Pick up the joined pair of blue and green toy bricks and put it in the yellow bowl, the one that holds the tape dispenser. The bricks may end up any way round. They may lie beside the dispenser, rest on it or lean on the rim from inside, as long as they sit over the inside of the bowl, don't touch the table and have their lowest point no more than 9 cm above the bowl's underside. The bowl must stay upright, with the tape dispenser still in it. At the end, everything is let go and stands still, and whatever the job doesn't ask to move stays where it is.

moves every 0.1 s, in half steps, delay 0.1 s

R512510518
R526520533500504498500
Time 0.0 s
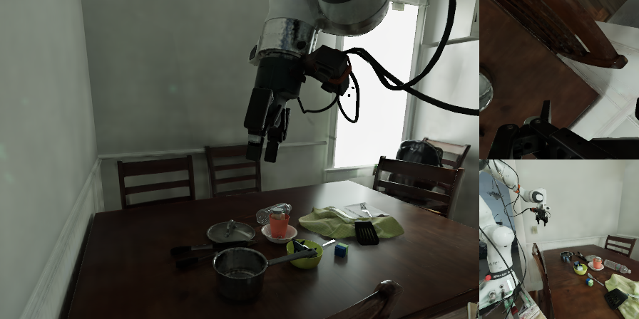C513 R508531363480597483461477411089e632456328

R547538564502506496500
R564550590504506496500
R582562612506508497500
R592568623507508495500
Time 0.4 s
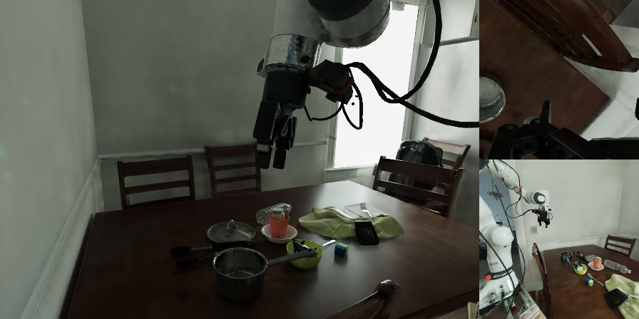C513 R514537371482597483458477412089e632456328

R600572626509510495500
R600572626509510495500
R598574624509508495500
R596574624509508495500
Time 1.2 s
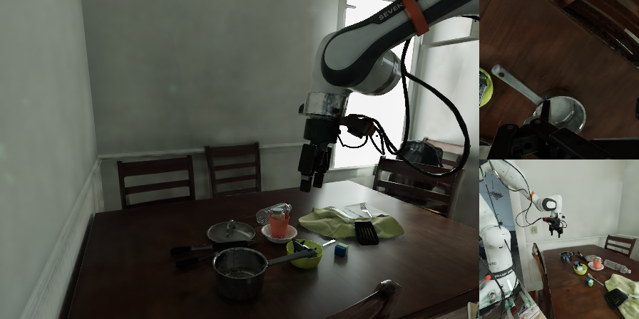C513 R543559408487599490446484418089e630455332

R593582632507508493500
R593580632507508491500
R593580634507508491500
R591578637507508489500
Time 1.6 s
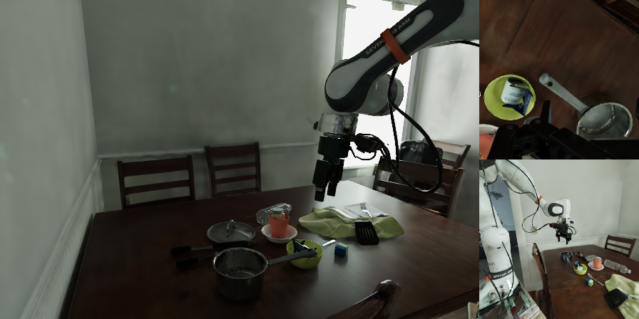C513 R557571426489599493440487421089e623455340

R590580641505508489500
R590582641505508489500
R588590641505508491500
R585596639505508491500
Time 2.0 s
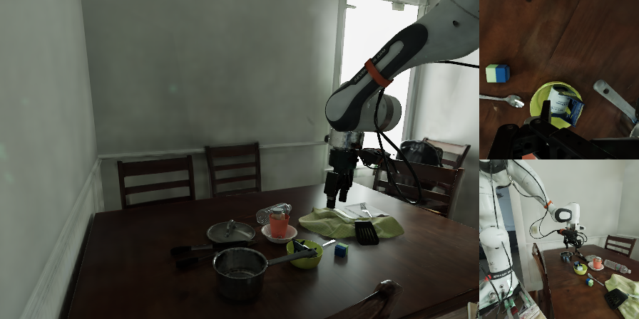C513 R572583444493600496435492424089e615457352

R579606634505508493500
R577614632505508493500
R565614616505508493500
R556610603503506492500
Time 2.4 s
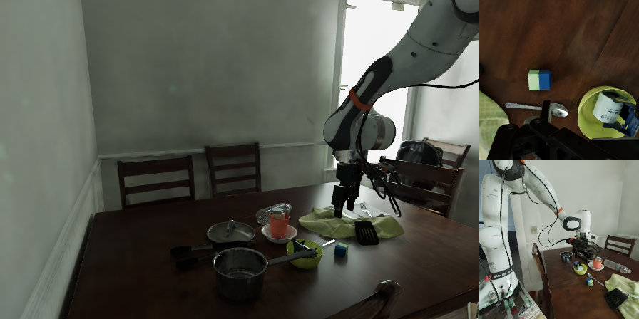C513 R584597460497600498431496428089e604463367

R537590579503504494500
R521570563504504496500
R507542545
R498518532
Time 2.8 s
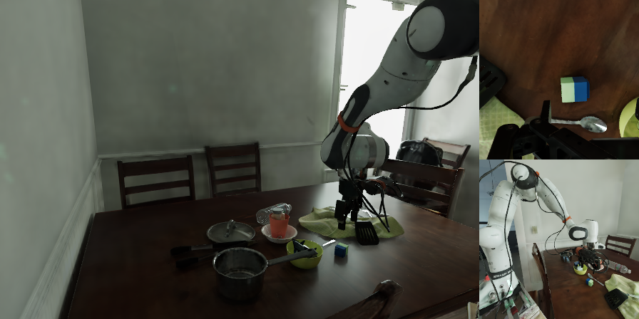C513 R592612470502600499428500430089e597472379

R495504524
R496496518
R496496516
R496496514
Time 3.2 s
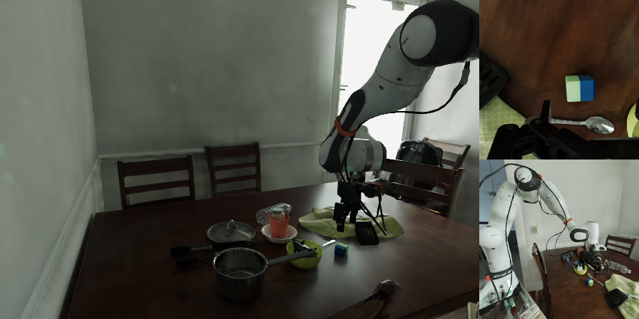C513 R591613471502600499428501430089e596473381

R499498512
R499500508
hold
hold
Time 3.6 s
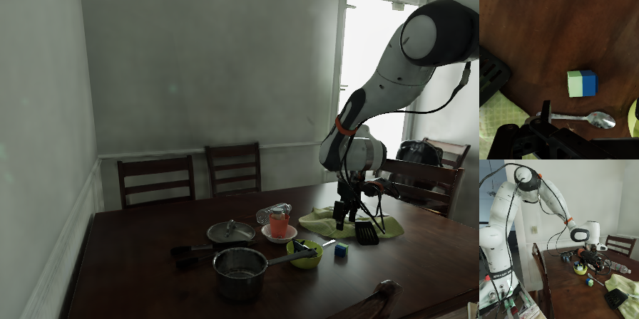C513 R591612473500600500428500430089e597473381

hold
hold
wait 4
R495514509502494500480
R488530519504490500480
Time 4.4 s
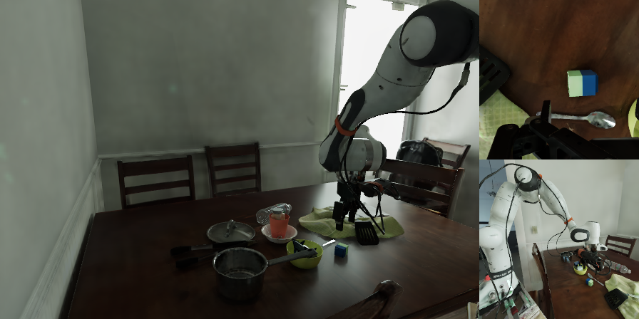C513 R591613473500600501429500430087e597474382

R488556517504492500484
R494576513502494498495
R499586508
R501588506
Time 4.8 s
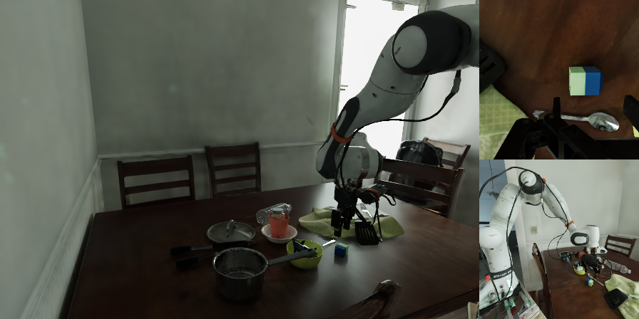C513 R589622475500600502431502427070e595478386

R501574506
R501562508
R500536502498500502500
R499516494496500502500
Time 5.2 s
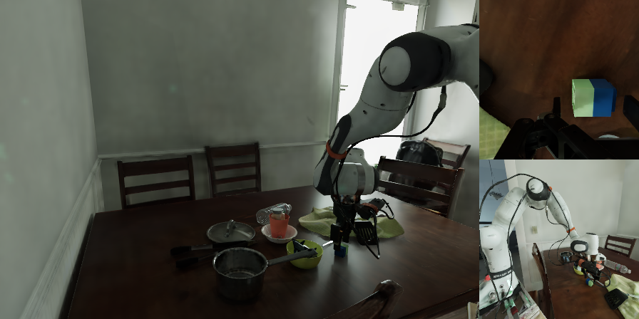C513 R590633474501600502432502427070e593484391

R499500494
R496494496
R496492496
R496492496
R496494496498500502460
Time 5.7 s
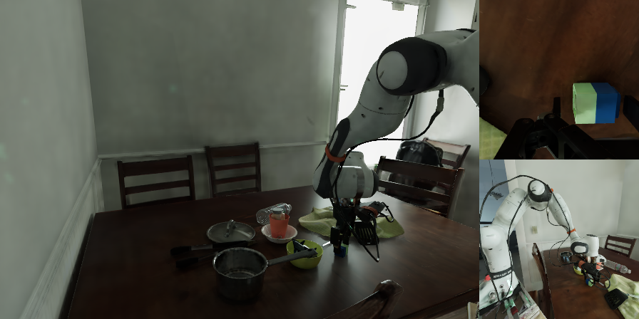C513 R590633474501600501431501427070e592485392

R496496496498500502460
R499496494498500502460
R499498494498500502460
R499498494498500502460
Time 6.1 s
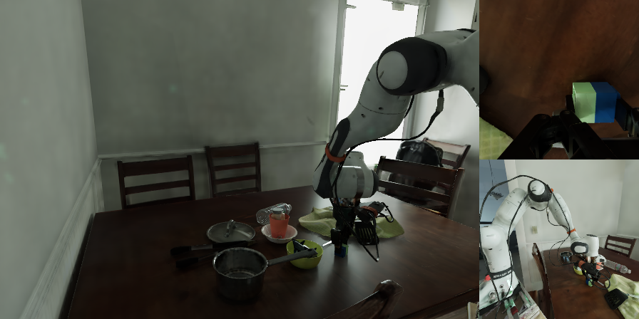C513 R590634474500600501431501427042e592485392

R499498494498500502462
R499498494498500500462
R499498494498500500462
R499498494
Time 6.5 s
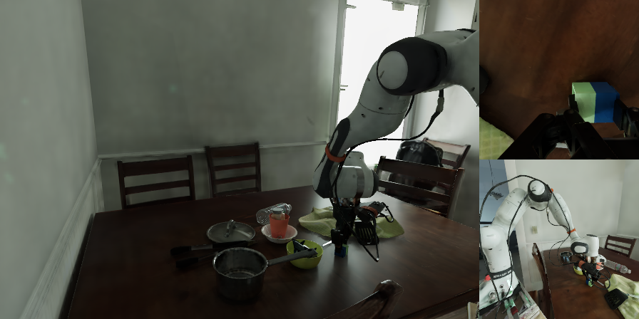C513 R590634474500600501431501427039e592485392

R499498494
R499498494
R499498494
R499498494
R500498496
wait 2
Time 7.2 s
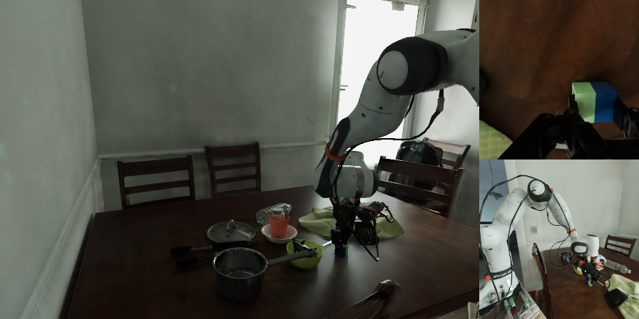C513 R589633474500600500431500427039e593485392

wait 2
R500476500500502500490
R500454500500506500490
R500416500500510500490
R502384500500514498490
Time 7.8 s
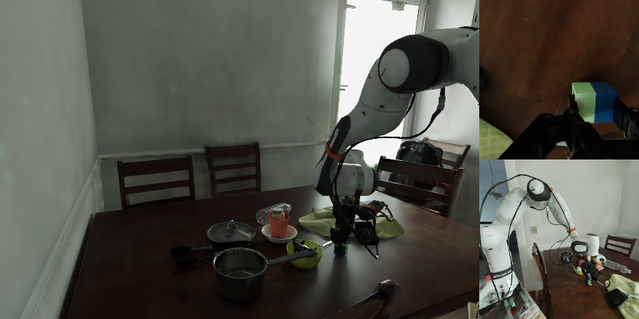C513 R589630474499600500431499428039e593482390

R498354496500518498490
R493336491500522498490
R471336487502524498490
R452342482502524498490
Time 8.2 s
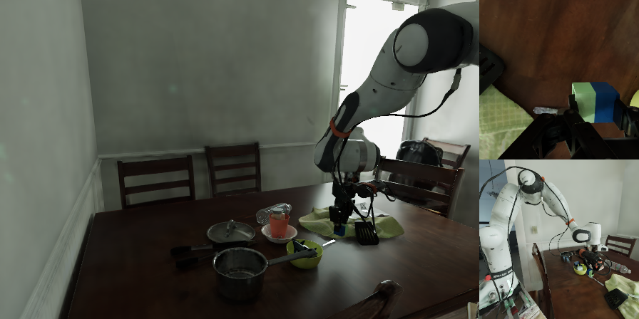C513 R587611475499600499426499433039e596475382

R414382478502524498490
R384420478500524498490
R365474482500524496490
R358512492501524494490
